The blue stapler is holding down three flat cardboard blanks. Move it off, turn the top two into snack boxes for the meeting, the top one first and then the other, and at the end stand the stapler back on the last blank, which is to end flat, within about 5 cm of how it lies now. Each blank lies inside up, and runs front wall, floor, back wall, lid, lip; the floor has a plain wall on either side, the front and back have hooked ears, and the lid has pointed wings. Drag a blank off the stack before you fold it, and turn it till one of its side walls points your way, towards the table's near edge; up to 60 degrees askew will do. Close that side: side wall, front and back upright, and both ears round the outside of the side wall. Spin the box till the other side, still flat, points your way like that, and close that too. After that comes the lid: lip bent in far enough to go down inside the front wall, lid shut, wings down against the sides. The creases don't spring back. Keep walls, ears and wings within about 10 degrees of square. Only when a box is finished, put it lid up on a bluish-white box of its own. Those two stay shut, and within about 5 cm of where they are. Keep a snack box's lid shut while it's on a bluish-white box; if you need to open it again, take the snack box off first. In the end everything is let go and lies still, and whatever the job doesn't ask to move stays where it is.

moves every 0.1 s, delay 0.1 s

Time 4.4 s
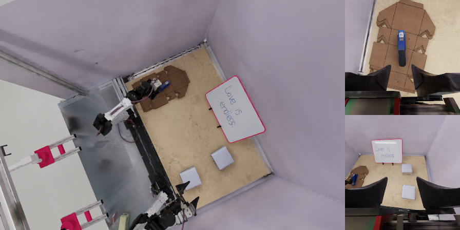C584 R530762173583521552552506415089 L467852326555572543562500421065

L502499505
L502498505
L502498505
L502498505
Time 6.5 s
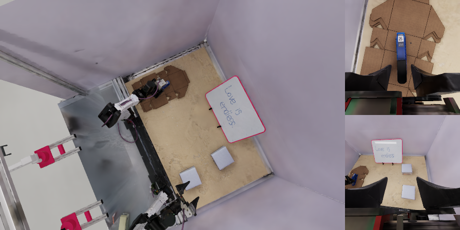C584 R530762173583521552552506415089 L473864331555572543562500421063

L503507501
L503505501
L504503500500498499493
L504502500500498499493
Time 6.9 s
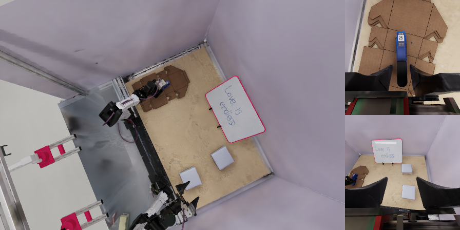C584 R530762173583521552552506415089 L474867331555571544562500422055

L503502500500498499485
L502502499500498500490
L502501499500498500493
L502500499
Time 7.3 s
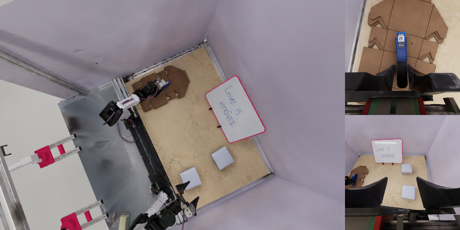C584 R530762173583521552552506415089 L474867331555571544562500422039

L502500499
hold
L501500499499498500486
L501500500499498500486
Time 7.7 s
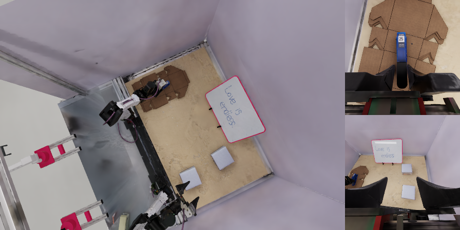C584 R530762173583521552552506415089 L474867331555571545563500422038

L500500501500499500490
hold
hold
hold
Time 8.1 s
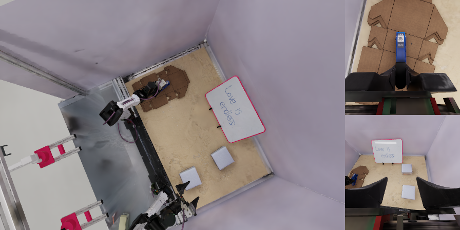C584 R530762173583521552552506415089 L474868331554571545564500423026

L500499501500500500486
L500499500500500500486
L501499500500500500486
hold
